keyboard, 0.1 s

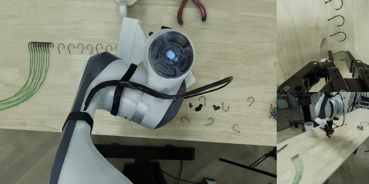R 44 725 0, 0 100 1, 23 -1 97, 28. Camera 751, -2 99 -15, 100 2 0

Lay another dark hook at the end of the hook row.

> x28
